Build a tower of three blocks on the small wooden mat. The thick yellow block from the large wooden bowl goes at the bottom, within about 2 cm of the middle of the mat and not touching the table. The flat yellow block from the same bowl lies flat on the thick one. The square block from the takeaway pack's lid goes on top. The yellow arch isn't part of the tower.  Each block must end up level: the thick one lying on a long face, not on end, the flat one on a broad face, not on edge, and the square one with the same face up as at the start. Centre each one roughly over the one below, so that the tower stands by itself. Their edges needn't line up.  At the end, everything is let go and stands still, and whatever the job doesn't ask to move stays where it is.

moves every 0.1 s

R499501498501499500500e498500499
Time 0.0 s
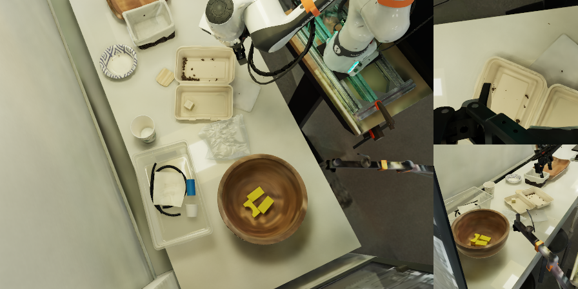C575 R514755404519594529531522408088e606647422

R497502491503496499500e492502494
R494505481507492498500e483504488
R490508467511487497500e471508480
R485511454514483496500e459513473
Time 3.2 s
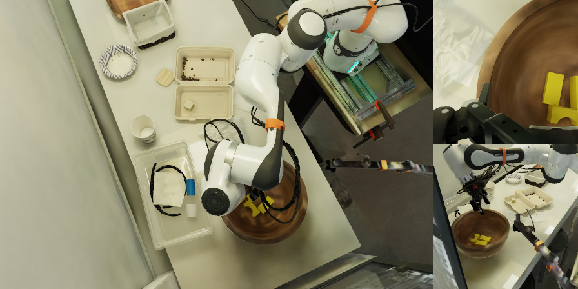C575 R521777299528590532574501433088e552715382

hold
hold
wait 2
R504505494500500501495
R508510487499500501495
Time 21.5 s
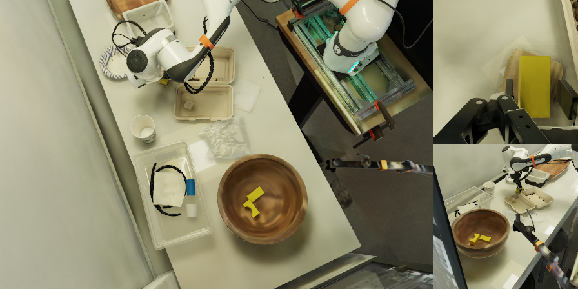C575 R444816406508594532596501474048e539720440

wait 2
R499496499
R499491498
R499485498
R499481498
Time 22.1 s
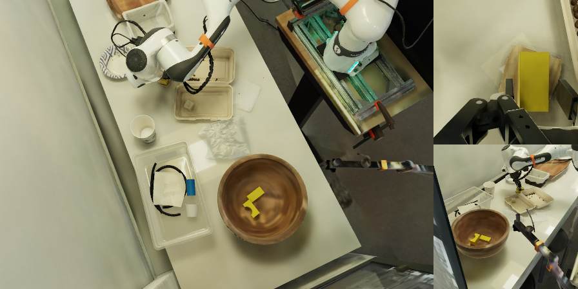C575 R444814405508595531596501473048e540719440

R501475497
R502471495
R509468488501501499504
R515467481
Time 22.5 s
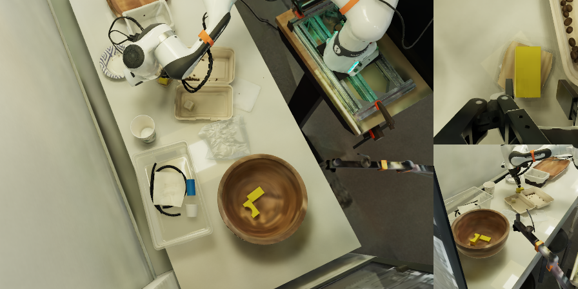C575 R444806402508595530596500473050e540716439

R528470467501503500509
R538475457502505500505
R549477446502508501506
R555478441502509501500
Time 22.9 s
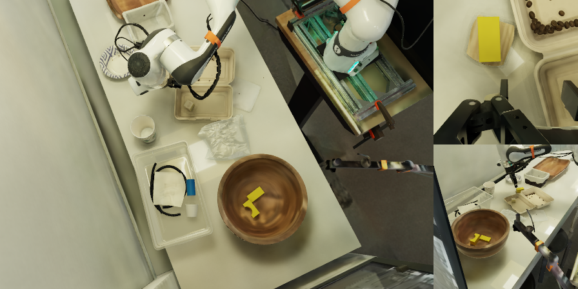C575 R454798387511596527595498469058e541711438

R557478437502511502500
R558477436502512502500
R557477436502512502500
R556476436502513502500
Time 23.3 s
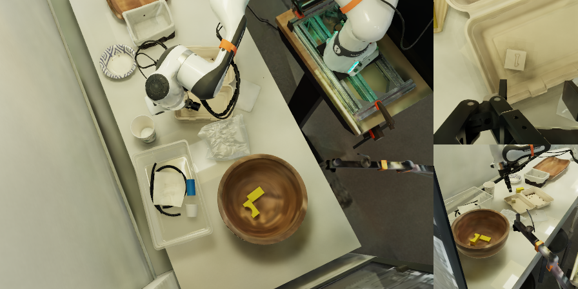C575 R471792364514596524591497459059e541706435

R555476436502513503500
R554476436502513503500
R553476435502513503500
R552476435502513503500
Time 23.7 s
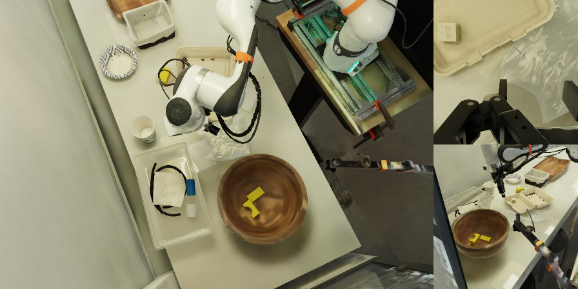C575 R489785342516597521586497448059e542703428

R550477437502513503500e502494469
R547478440502513504500e503495468
R543480445501512503500
R539483449501512503500
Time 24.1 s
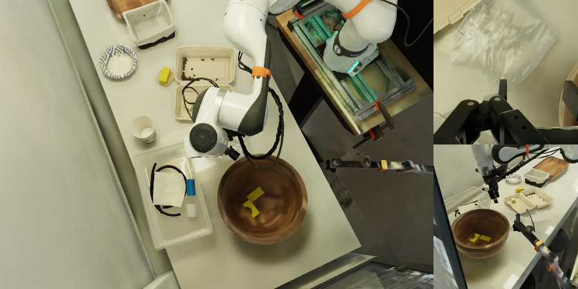C575 R504779322516597519580499440059e543702418

R537488450501512502500
R536492448501512502500
R533499446500512502500
R531506445499513503500
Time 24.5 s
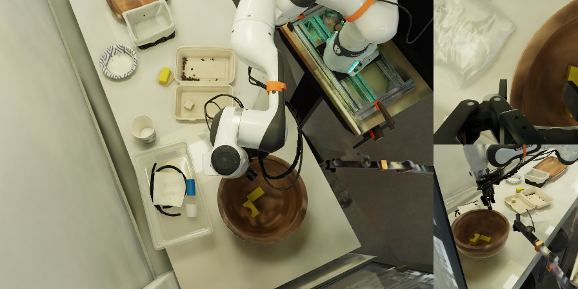C575 R517777307516597517574500433059e544702409

R527521446499513503500
R524533448499513502500
R517543456499512501500
R512548462499511501500
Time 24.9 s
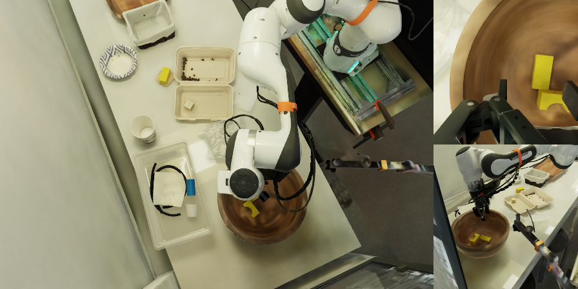C575 R527784293516598515567501426059e546705399

R505546470499509501500
R499543476499508502500
R496537481499506503500
R494532483499505503500
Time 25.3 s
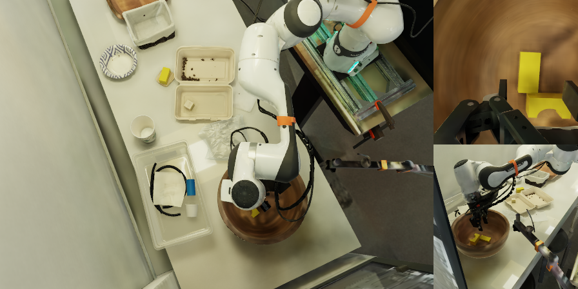C575 R530796288518597514563499422059e546711394

R494522487499504503500
R493514490500504504500
R492509492500503504500
R492506493500502504500
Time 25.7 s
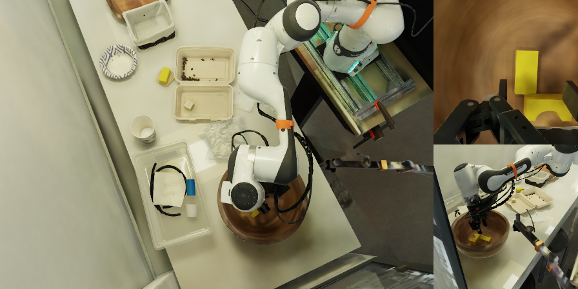C575 R530799287519597513561499421059e546713393

R492506493500502504500
R492506494500502504500
R494506494500502503500
R497505496
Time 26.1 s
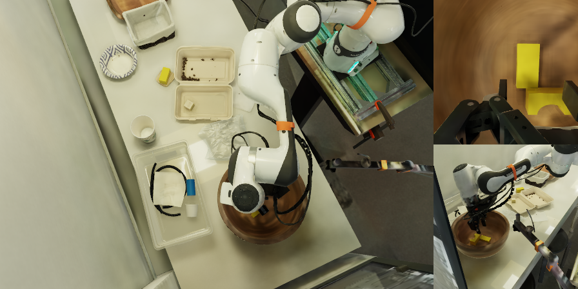C575 R529799285516598513560501420059e547713392

R498504498
R499502499
hold
hold
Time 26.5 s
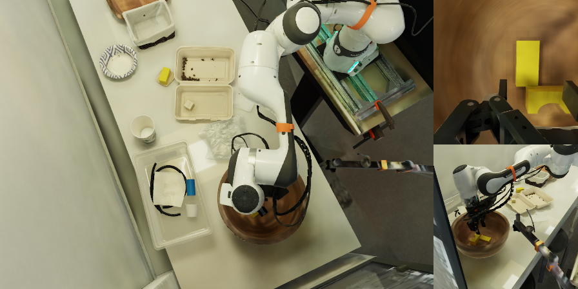C575 R528800285516598513560501420059e547714392

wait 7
R503504503
R505510504
R507515506
R508519507
R508520507
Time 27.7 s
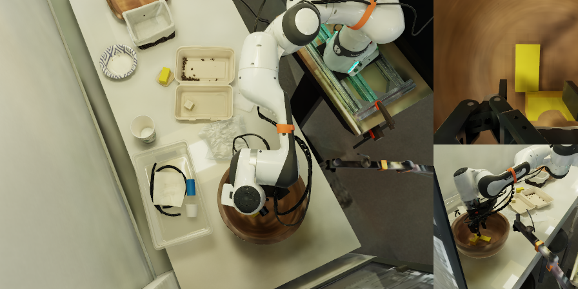C575 R530804285516598513560501420059e547715392

R507519507
R505518507
R504516507
R504515507
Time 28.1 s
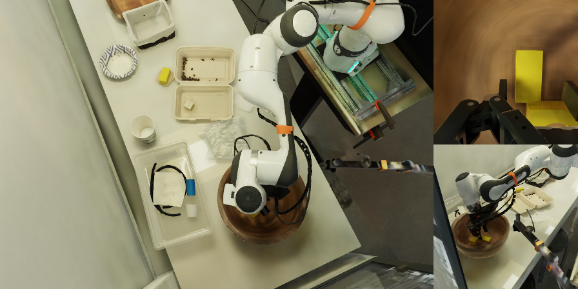C575 R531809286516598513560501420059e546717392

R503514506
R503512505
R503512505
R503511505
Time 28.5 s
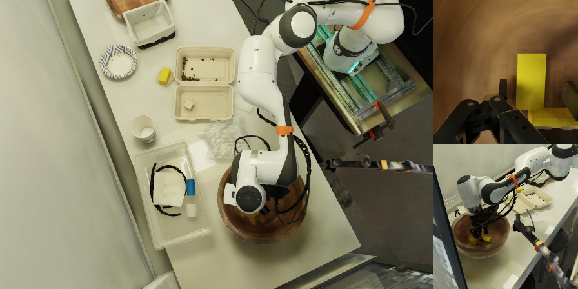C575 R532812286516598513560501420059e546718392

R503510505
R503509505
R502509505
R502506504
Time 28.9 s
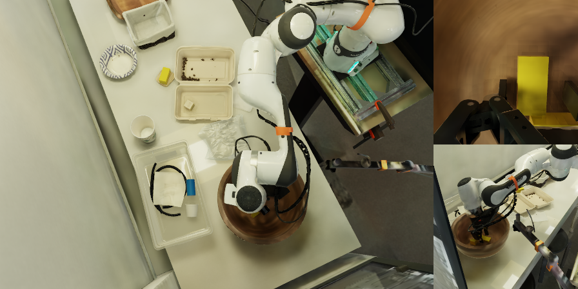C575 R532815287516598513560501420059e546719393

R502504504
R502503504
R501502504
R501502504
R501502504
R501502503
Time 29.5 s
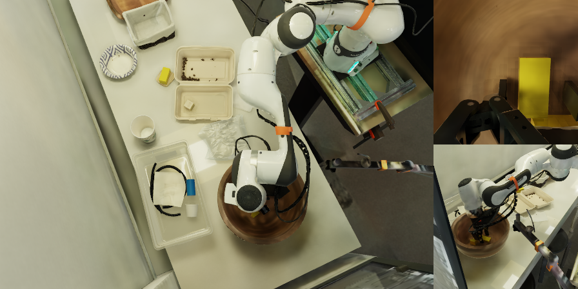C575 R532815287516598513560501420059e545719393

R501501502
hold
hold
hold
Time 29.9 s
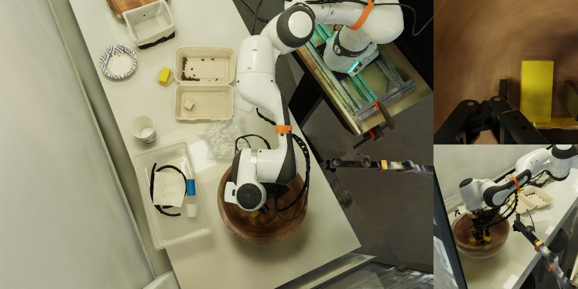C575 R532816288516598513560501420059e545720394

hold
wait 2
R500499499500500500460
R500499500500500500460
R500500500500500500460
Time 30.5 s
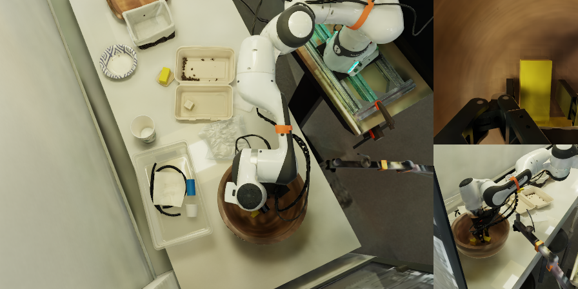C575 R532816288516598512560501420042e545719394

R500500500500500500460
R500500500500500500463
R500500500500500500471
R500500500500500500471
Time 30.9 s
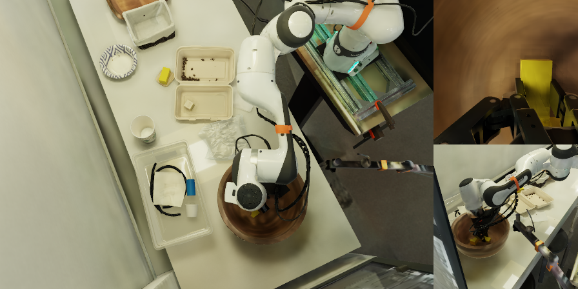C575 R532815288515598512560501420029e545719394

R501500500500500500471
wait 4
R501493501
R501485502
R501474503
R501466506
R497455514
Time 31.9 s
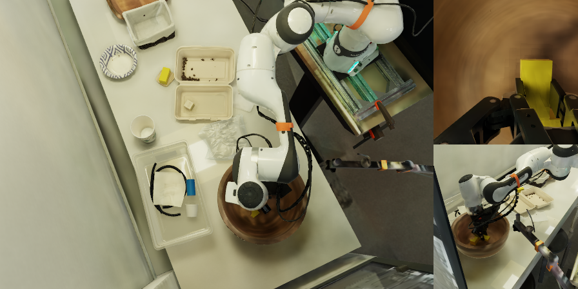C575 R533810286516598510559498420029e544718396

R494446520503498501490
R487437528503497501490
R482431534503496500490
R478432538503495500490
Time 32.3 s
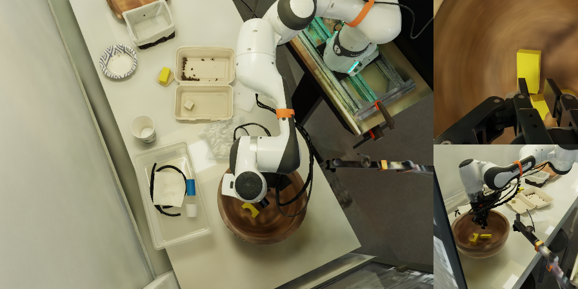C575 R528793291515598509559499420019e544711401

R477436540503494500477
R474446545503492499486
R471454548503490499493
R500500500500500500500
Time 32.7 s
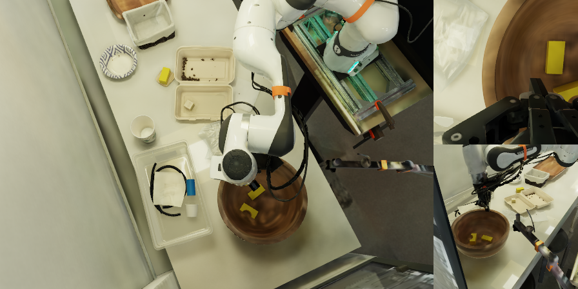C575 R519777301513599510562500422000e543703408

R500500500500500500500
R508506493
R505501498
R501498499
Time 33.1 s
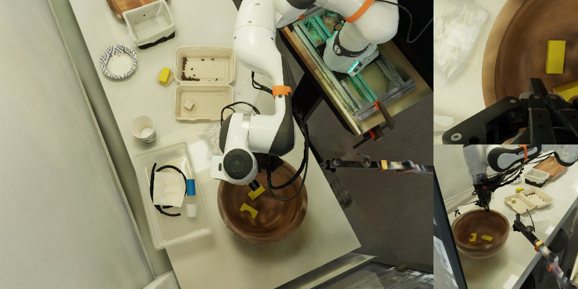C575 R520778300513599510562500422000e544703409

Re500502498
Re500502498
R503505498501500499540
R506511496501500499540
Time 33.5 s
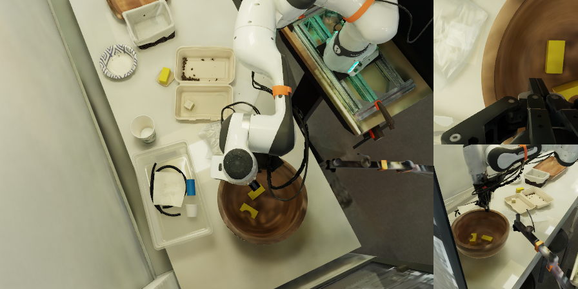C575 R520779300513599510562500422007e543703409

R509519492501500499540
R512525489502500499540
R514532486502500499539
R514536483501501500529
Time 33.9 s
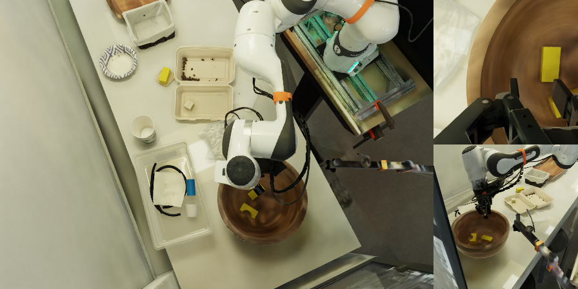C575 R524785298515598511562500422044e543706406

R513538482501501500520
R513537482501501500511
R511535483
R510532483
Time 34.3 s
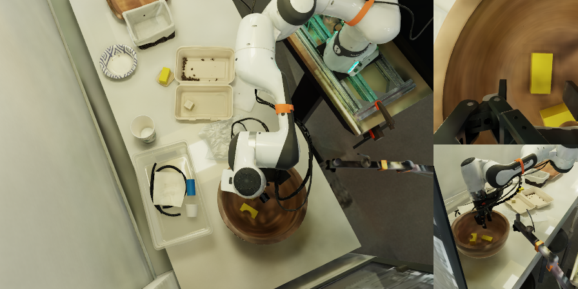C575 R529795294515598513562500421060e543711402

R507529484500501500500
R506526485
R504525488
R503524489501501500500
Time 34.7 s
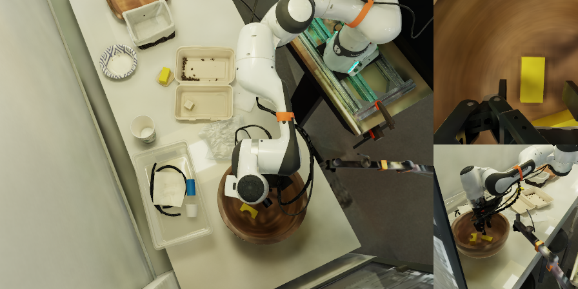C575 R533803291516598513561500421060e543715399

R502522492
R501521493
R500520494
R499519495
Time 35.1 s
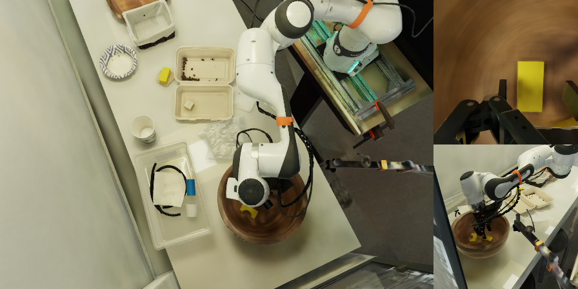C575 R534808291517598514561500421060e544717398

R498518495
R498517496
R498515496
R499514496
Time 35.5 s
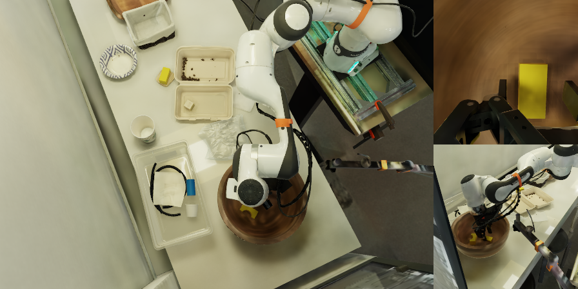C575 R534812291517598513561500421060e543719398

R499513496
R499513496
R499510496
R498508496e502498494
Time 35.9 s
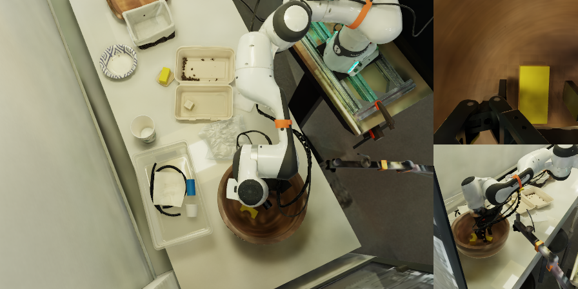C575 R534814291517598513561500421060e543720398

R498505496
R498504496
R498502497
R498501497
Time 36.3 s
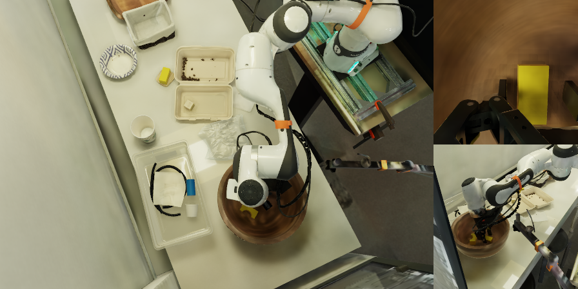C575 R535815290517598513561500421060e543720397

R498501498
R498500499
R498498500
R498497501
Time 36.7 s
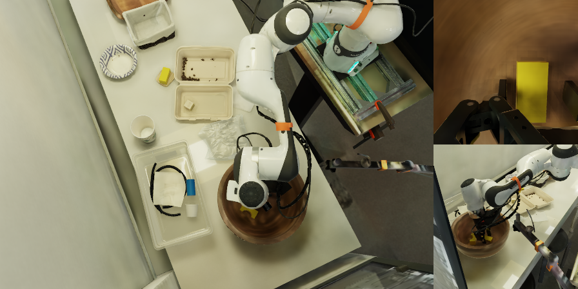C575 R534816290516598513561501421060e544720396

R500498501
R501499502
R502500501
R502501501
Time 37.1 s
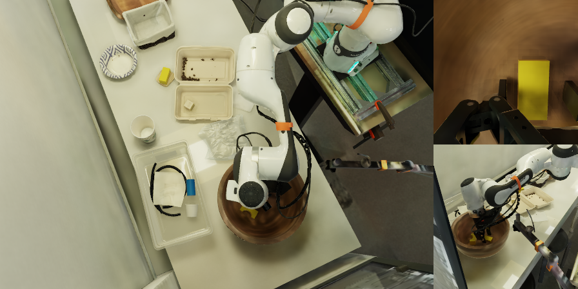C575 R534815290516598513560501420060e544719396

hold
hold
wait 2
R501500500499499500460
R501500500499499500460
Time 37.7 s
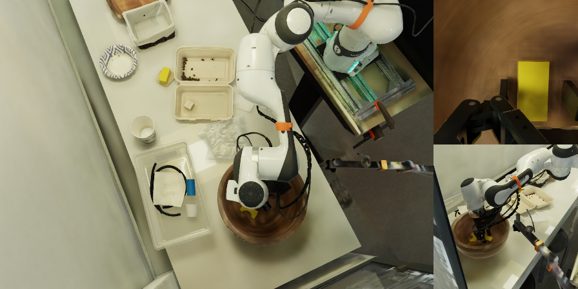C575 R534815290516598513560501420052e544719396

R501500500499499500460
R501500501500499500460
R500500501500499500463
R499500501500499500471
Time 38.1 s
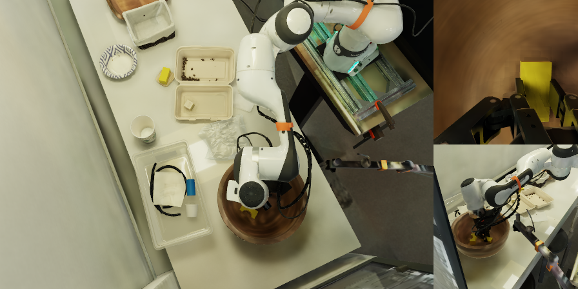C575 R534815290516598513561501421029e544719396

R499500501500500500472
R499500501500500500472
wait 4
R500493501
R500485501
R500474501
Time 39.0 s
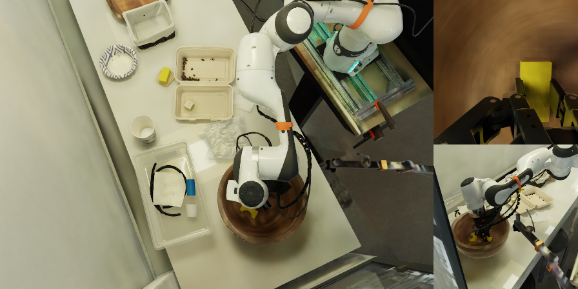C575 R534814289516598513561501421029e544718396

R500464502
R498452508
R495444513501499499490
R488437521501497500490
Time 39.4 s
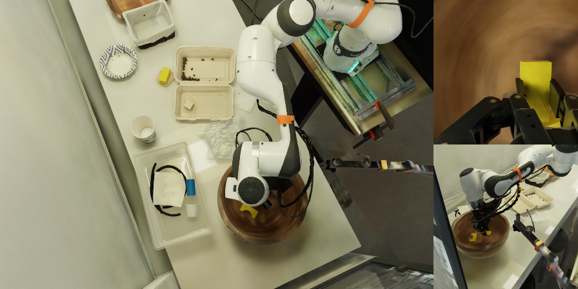C575 R532802290516598512561500421029e544713399

R483432528501496500490
R480434533501496500490
R479437535502496500490
R474446541502495500490
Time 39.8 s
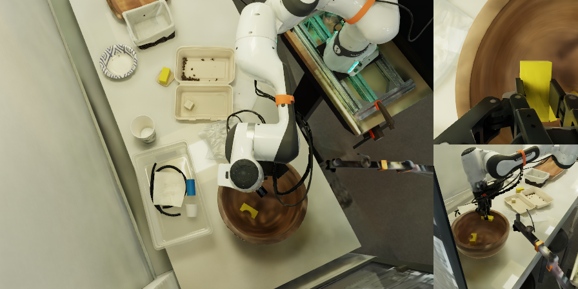C575 R525783298515598512564500423029e544705407

R471454544501494500490
R466468549501492500490
R464478552501492499490
R460490557501490499490
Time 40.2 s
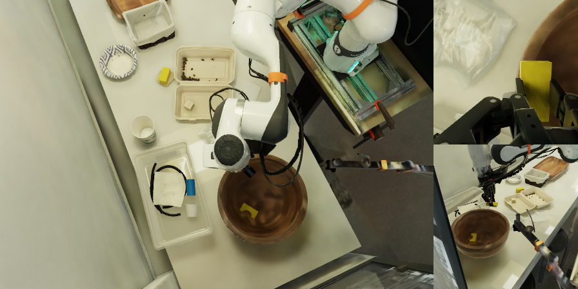C575 R513774312513598513570501428029e543700416

R458498559501490499490
R453507563501488499490
R448513567501487500490
R444519568501487501490
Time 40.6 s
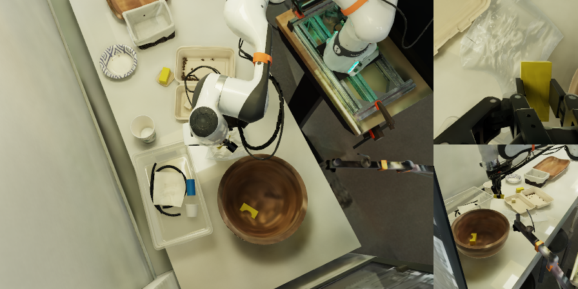C575 R499776332513598515577499437029e543699428

R442523568501486501490
R442525566500486501490
R442526563499486501490
R441526561498487500490
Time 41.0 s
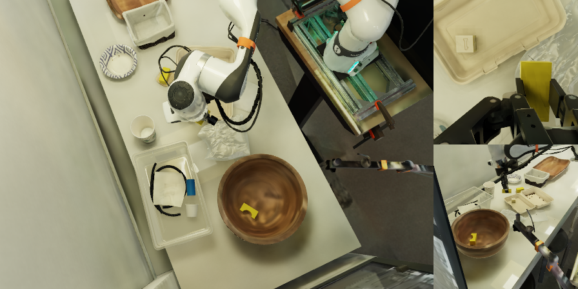C575 R482783355511598519586501449029e543702438

R439526559498487500490e496527521
R437526559498488500490
R436527558498488500490
R439526555498490500490
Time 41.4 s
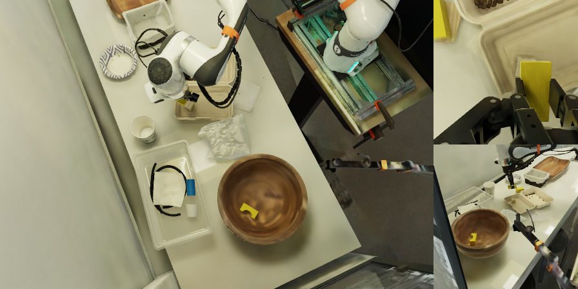C575 R465790376509597521592500460029e543707445

R441524551498491500490
R448521543498492501490
R453518537498493501490
R461516530498495501490
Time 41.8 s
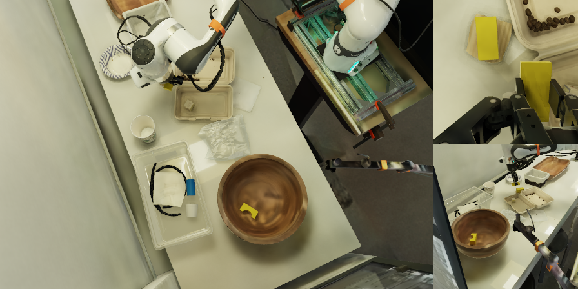C575 R452795391507598521595500469029e542711447

R465515525498496501490
R470513520499497501490
R474513516
R480511508
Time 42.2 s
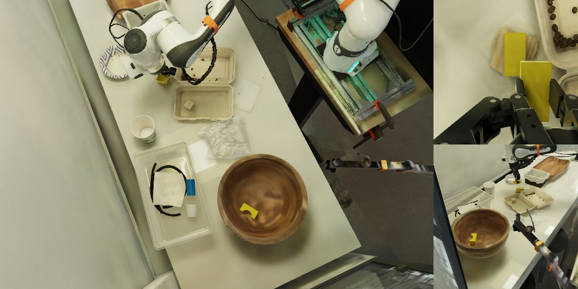C575 R445797399506598520596500472029e542713447

R485510502
R489509497
R491508496
R492508497
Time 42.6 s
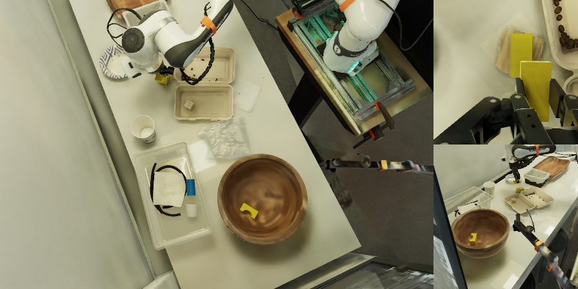C575 R443797399506598520596500472029e541715446

R493508498
R495506499
R497503500
hold
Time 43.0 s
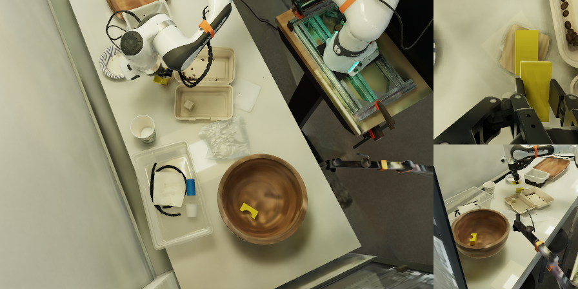C575 R442800399506598520596500472029e541717444

R500498500
R501497500
R501498499
R502498499
R502498499
R502498500
R502499500
